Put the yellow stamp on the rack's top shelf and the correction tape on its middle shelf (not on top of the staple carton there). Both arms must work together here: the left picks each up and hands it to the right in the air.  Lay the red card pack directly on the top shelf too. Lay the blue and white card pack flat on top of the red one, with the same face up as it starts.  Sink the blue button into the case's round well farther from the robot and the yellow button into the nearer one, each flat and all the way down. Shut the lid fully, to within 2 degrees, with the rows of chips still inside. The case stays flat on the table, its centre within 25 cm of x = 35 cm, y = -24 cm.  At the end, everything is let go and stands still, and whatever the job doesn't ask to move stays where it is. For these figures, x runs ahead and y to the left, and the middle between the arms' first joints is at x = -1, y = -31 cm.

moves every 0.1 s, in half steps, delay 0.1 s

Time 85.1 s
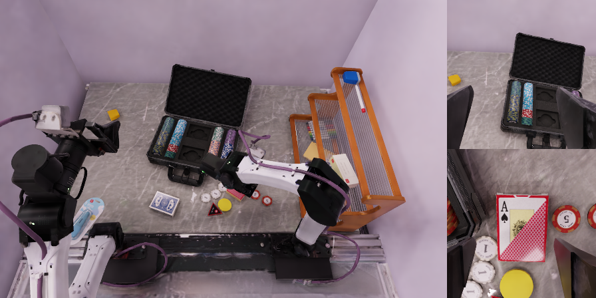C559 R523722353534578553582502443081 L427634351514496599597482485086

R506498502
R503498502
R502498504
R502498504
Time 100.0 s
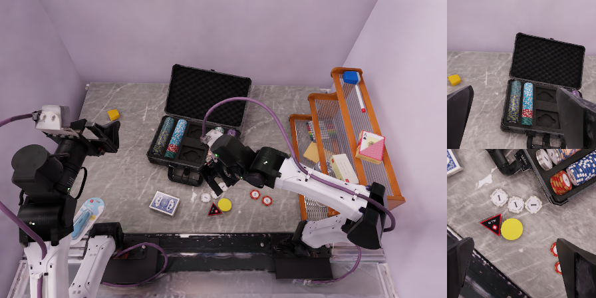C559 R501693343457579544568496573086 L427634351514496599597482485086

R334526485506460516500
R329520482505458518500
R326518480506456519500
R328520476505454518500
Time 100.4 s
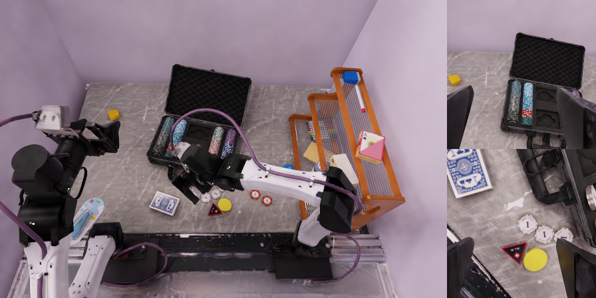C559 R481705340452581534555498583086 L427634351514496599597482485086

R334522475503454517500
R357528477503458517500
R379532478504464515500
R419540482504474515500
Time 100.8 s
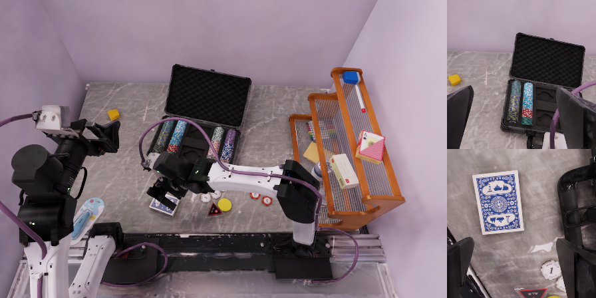C559 R460717338446581523539500592086 L427634351514496599597482485086

R443542487506480516500
R458516490507486517500
R470502491507488515500
R470488491505490513500
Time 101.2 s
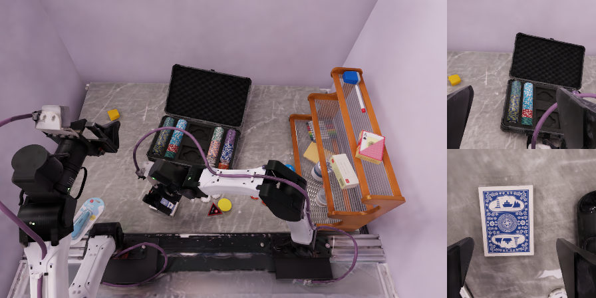C559 R457724337444580521536500593086 L427634351514496599597482485086

R473484490505490511500
R476488488504490508500
R480490486503490507500
R484492488501492506500
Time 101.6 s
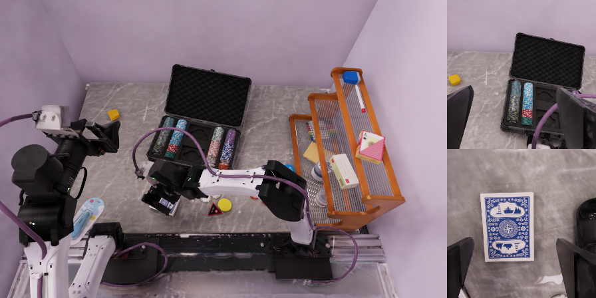C559 R455724337441578521534500594086 L427634351514496599597482485086

R487494494502494504500
R494496498
R497498500
hold
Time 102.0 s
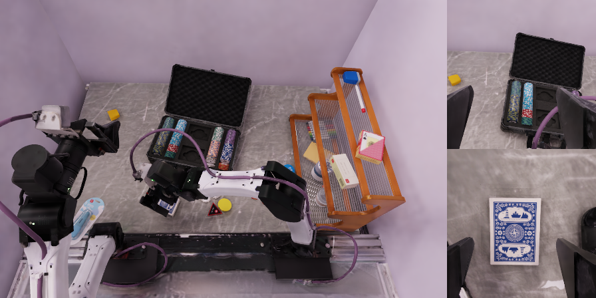C559 R453723336439577520531500595086 L427634351514496599597482485086

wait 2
R501518498498502499500
R501534496498504496500
R501544496496504495500
R505544493497504493500
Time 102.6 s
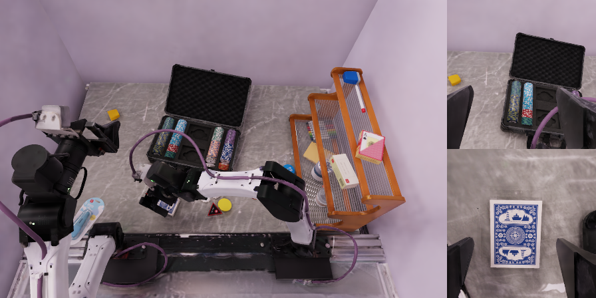C559 R452724336439577520531500595086 L427634351514496599597482485086

R508538496498504496500
R506528499
R503524500
R502524501497506500500
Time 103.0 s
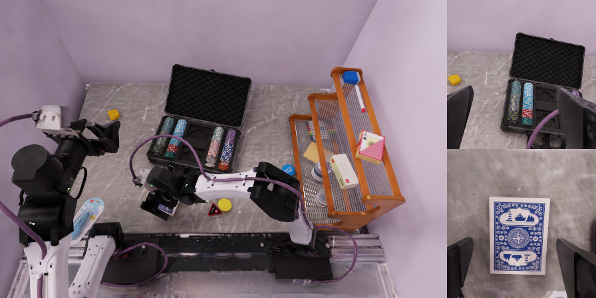C559 R452730335440578519530500595086 L427634351514496599597482485086

R503522500498506499500
R500520500499506502500
R496518502499506504500
R498514503499506504500
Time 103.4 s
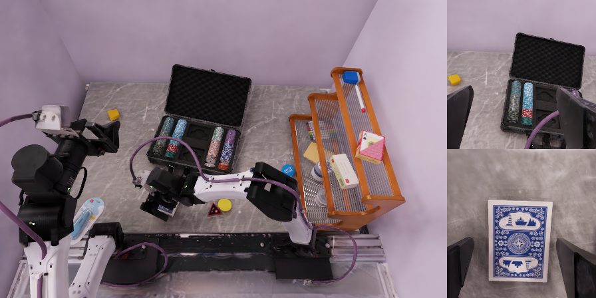C559 R452732334440577519530500596086 L427634351514496599597482485086

R499512504500506503500
R502508504499506502500
R503506502499506502500
R506506502498506499500
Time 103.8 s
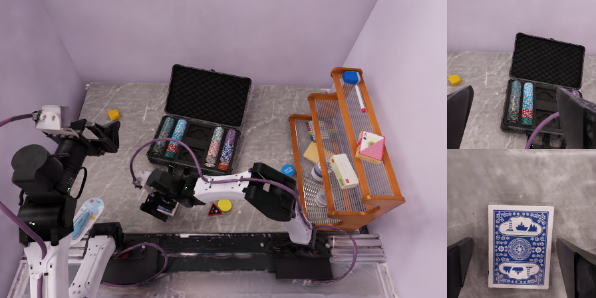C559 R451733335438576519530500596086 L427634351514496599597482485086

R506508502498506499500
R506506502498506499500
R506506502
R505504503
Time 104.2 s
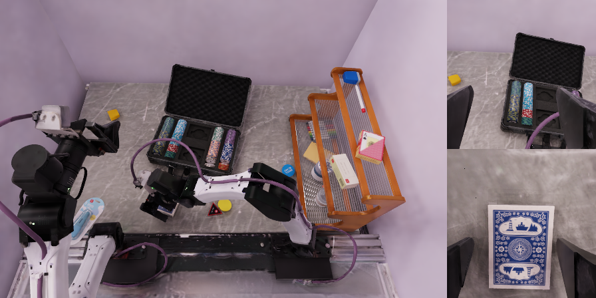C559 R451734335439577520531501595086 L427634351514496599597482485086

hold
hold
hold
R499498502500500500468
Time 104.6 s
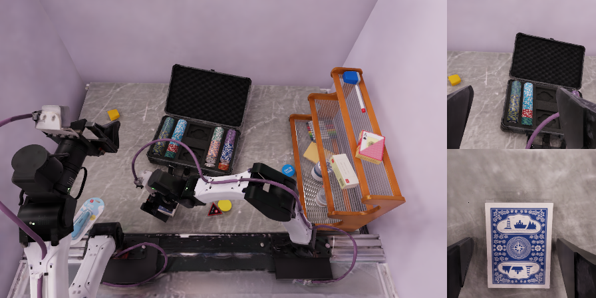C559 R452734335439577520532500595086 L427634351514496599597482485086

R500498500500500500468
R500498500500500500475
R500498500500500500490
R500498500500500500489
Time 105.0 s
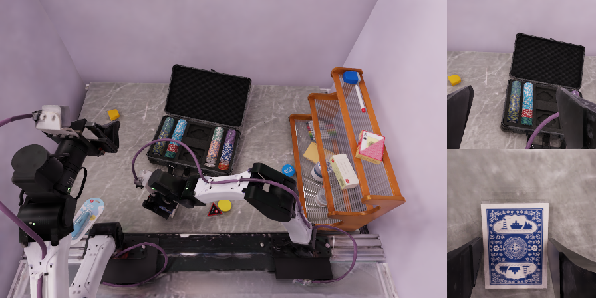C559 R452734335439577521533500595065 L427634351514496599597482485086

R500498500500500500489
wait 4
R496450499500500503490 L488532531488496499500
R492400501501500506490 L474564560477492498500
R505368503 L466588583470488498500
R513338506501504508490 L462600596466486500500
R555342512503514510490 L465592591468488500500
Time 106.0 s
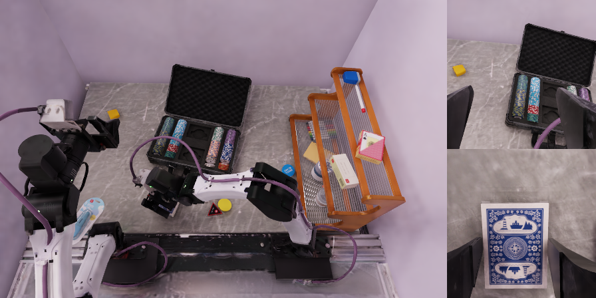C559 R452729335442579520533500595065 L424643359510507599598480492086

R594364515503522507490 L463574584476486503500
R628390524502530501490 L457558582480482503495
R648412533500536497490 L453554584482482505495
R648420536500540497490 L448554588482480505495
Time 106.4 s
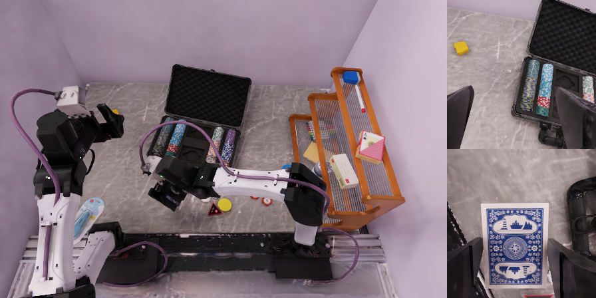C559 R463710336440576526540501592065 L420656371506524597598478499084

R647420535501540498490 L448550588484480506500
R647420531501540498490 L448548588484480506500
R646418530500538500490 L449540586485480507500
R645414531502538501490 L446534590487480508500
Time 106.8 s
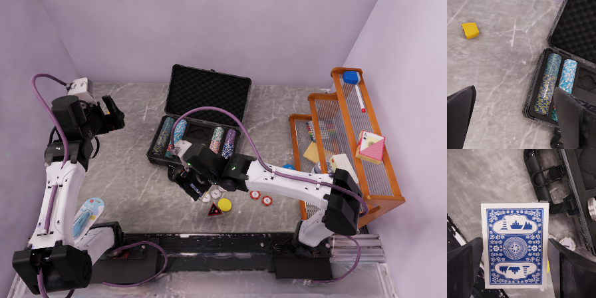C559 R483698341446576536556501583065 L414671384499541591597478510081

R643410530502538501490 L446528590488480506500
R645416527503538500490 L446528590488480506500
R646420522501538498490 L445534591485478507500
R646414522501536498490 L445540588485478507495
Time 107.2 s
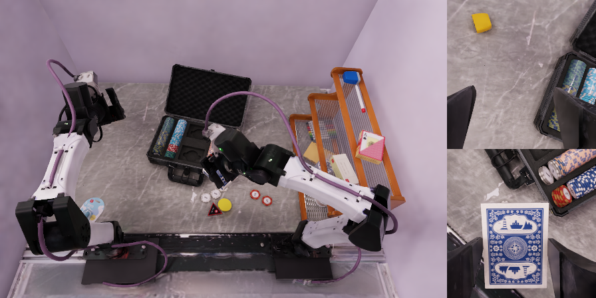C559 R504686345452574547570501571065 L409682397493554584596482520081

R645410524503536500490 L445542588484478506495
R644410521503534500490 L447546585482478505495
R643416516501532498490 L447548585480478503500
R640420511500528497490 L448554581478478504500
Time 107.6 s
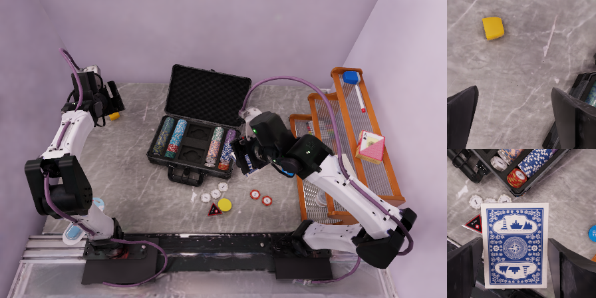C559 R525673351463573557584501553065 L402693411486563576595486529076

R635424507498524496490 L448560573473478503500
R630428506496522495490 L448564571472476502500
R626432508495518497490 L448566566472476502500
R623436506495518497490 L451566559472478502500
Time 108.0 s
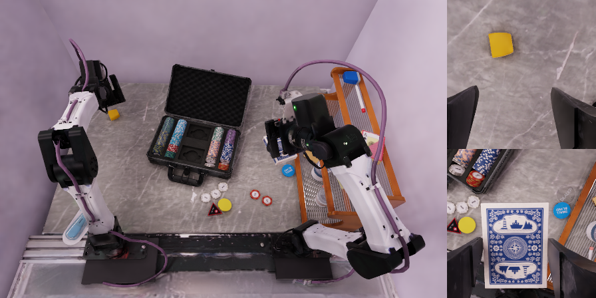C559 R547661356477573564594500533065 L396703425480572567592491537075

R620440507494518498490 L454570551469478502500
R619448498494524498490 L463570535473482503500
R618454493496528499490 L468570521476484503500
R618468485496538499490 L479568495482488502500
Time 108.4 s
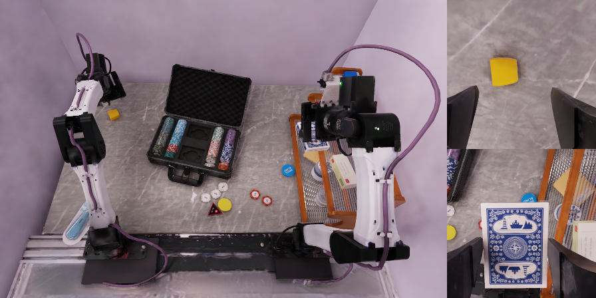C559 R569652360492574566599500512065 L391715437476579557590496544075

R620478482494544501490 L484562488489490502495
R623484482496552502490 L485536487495492504495
R626486484498558503490 L487520491498492503500
R620490487499554502490 L486504495499492504500
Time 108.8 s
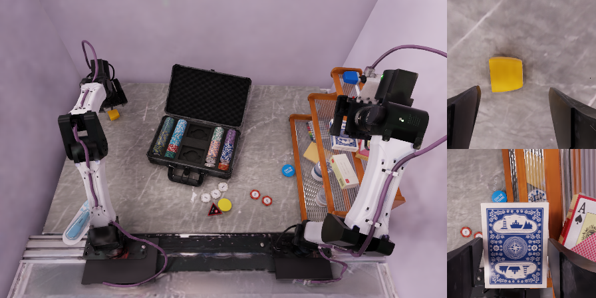C559 R591650358511577563598500483065 L391724436475583551589498546071

R616490489500548500490 L486498500502492504500
R594496488501532498490 L487498498502494504500
R580500488504518498490 L487498498502494504500
R547496492505504496490 L488498496500494503500
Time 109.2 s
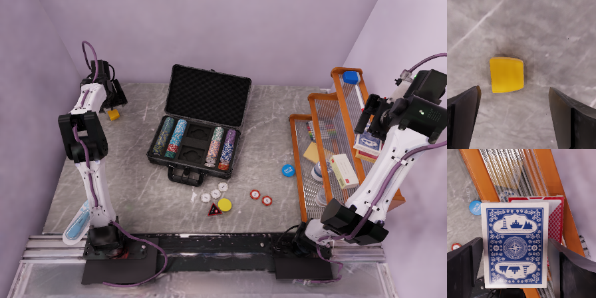C559 R608651356525579556591501458065 L390725436474582551588498547071

R524490500506496495490 L491498496
R505492511505490496490 L497496498
R499492512507490497490 L501496498
R499492512507492497490 L503496500
